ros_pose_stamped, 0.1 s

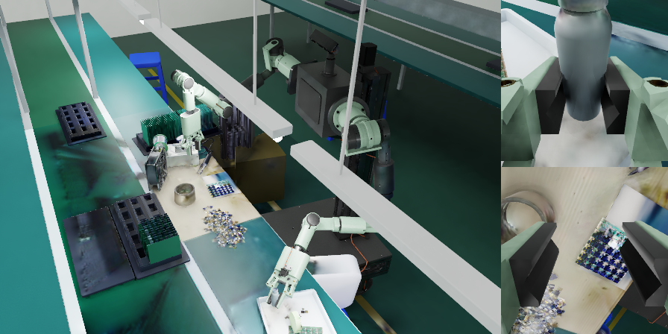R 524 -161 205, 0 0 -100, -85 -53 0, 42. L 454 639 54, 70 58 -42, 64 -77 0, 20. Camera 867 1535 1282, -28 -78 -56, -94 34 0
right_pose: {position: {x: 0.5236, y: -0.1609, z: 0.2052}, orientation: {x: 0.874, y: -0.485, z: -0.001, w: 0.002}}
right_gripper: {position: 0.0417}
left_pose: {position: {x: 0.4536, y: 0.6394, z: 0.0539}, orientation: {x: -0.792, y: -0.285, z: -0.508, w: 0.182}}
left_gripper: {position: 0.0205}

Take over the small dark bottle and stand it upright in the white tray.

right_pose: {position: {x: 0.5236, y: -0.1609, z: 0.2051}, orientation: {x: 0.874, y: -0.485, z: -0.001, w: 0.002}}
right_gripper: {position: 0.0433}
left_pose: {position: {x: 0.4536, y: 0.6397, z: 0.0479}, orientation: {x: -0.792, y: -0.286, z: -0.506, w: 0.185}}
left_gripper: {position: 0.0141}
